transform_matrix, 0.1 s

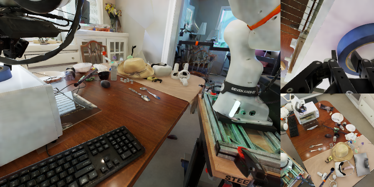R 754 396 227, 40 3 -91, -8 100 0, 32. Camera 248 651 356, 25 -87 -42, -95 -31 8
matrix: -0.911 -0.082 0.404 0.754 -0.076 0.997 0.032 0.396 -0.405 -0.001 -0.914 0.227; gripper: 0.032

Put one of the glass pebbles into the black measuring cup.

matrix: -0.911 -0.082 0.403 0.752 -0.076 0.997 0.032 0.396 -0.404 -0.002 -0.915 0.231; gripper: 0.031
